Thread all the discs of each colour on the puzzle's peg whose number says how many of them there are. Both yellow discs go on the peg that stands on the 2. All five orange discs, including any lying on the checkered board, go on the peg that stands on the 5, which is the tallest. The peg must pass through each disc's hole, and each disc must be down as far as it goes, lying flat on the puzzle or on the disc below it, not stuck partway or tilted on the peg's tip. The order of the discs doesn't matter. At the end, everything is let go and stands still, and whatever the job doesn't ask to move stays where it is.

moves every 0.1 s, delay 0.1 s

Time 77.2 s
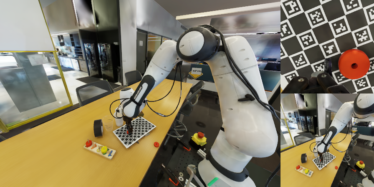C526 R483653387505600496533495406054e554504353

R502499500
R502499499
R502499499
R502499499
R502499499
R502499499
R502499499
R502499499
R502499499
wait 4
R501499499500500500460
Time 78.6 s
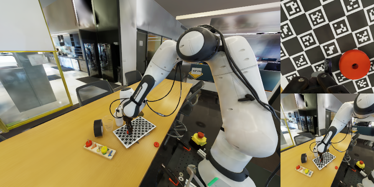C526 R483653387505600496532494406054e554504353

R501499500500500500460
R500499500500500500460
R500499500500500500460
R500499499500500500464
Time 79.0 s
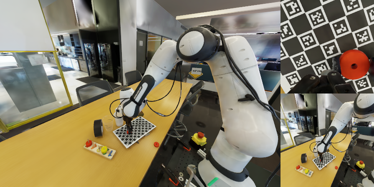C526 R483653387505600496532494406036e554504353

R500499500500500500464
R500492500500500500464
R500485500
R496475491
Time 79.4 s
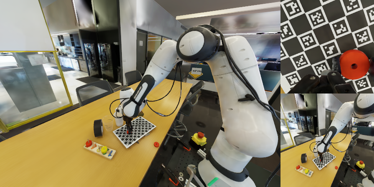C526 R484653387505600496532494406036e554504353

R491467482
R481465462500500502490
R474465446
R463470435500501502490
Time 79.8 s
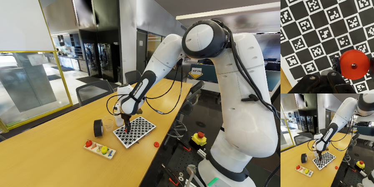C526 R480645383505600497534496406036e556500349

R455474430500502502490
R444479437
R435483446500502502490
R423487464
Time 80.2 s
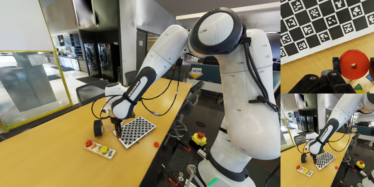C526 R467636363503600499534498406036e554498341

R414493477500502502490
R410502493
R408510504
R417516512500501501490
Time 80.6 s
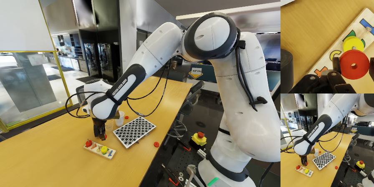C526 R445629355501600500533500406036e546503339

R426520517
R441522516
R451521514
R464522510
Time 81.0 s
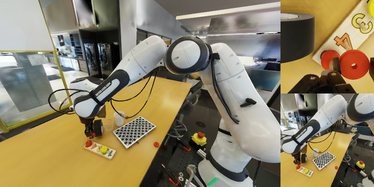C526 R428630358500600500533500406036e536514341

R474523506
R483523503
R488522502
R491518501
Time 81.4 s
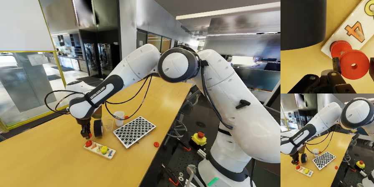C526 R422634360500600500532500405036e531521342

R492514501
R493511501
R494510501
R494510501
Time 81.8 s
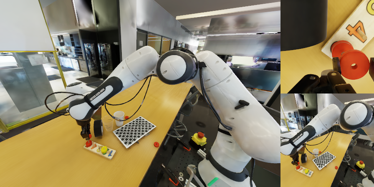C526 R421636360500600499532499405036e530523343

R495509500
R496507500
R497504500
R498501501
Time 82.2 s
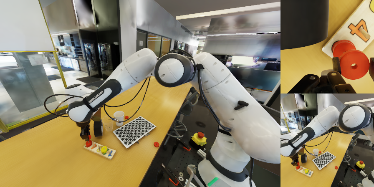C526 R420638360500600500532500405036e529525342

hold
R501498501
R502498500
R502499500
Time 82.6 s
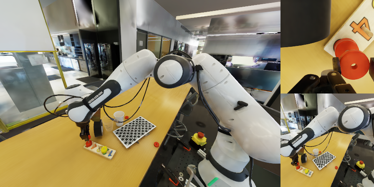C526 R419638361500600500532500405036e529526342

R502499500
R502499500
R502499500
R502499500
R502499500
R502499500
R502499500
R502499500
R502499500
R502499499
R502499499
R502499499
R500501499
R498503500
R497504500
R497504500
R497504500
R496504500
R496504500
R496504500
R496504500
R496504500
R496503501
R496502501
R496501501
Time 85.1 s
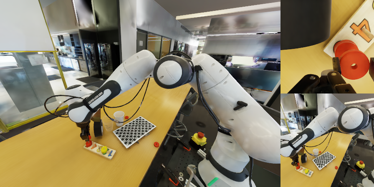C526 R420639361501600500533500405036e528526342

R497500500
hold
hold
hold
